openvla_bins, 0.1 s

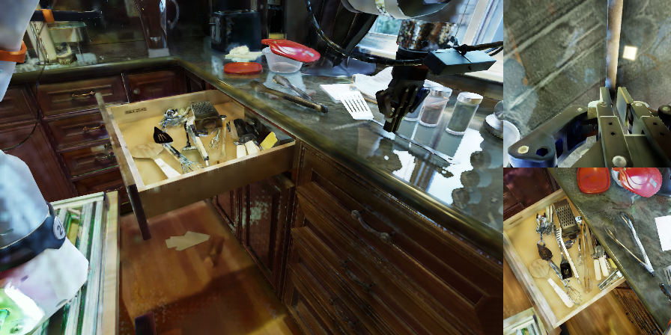R 322 -97 630, -3 82 57, -93 19 -32, 9. Camera 293, 0 -83 -55

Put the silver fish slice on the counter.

128 128 128 128 128 128 1
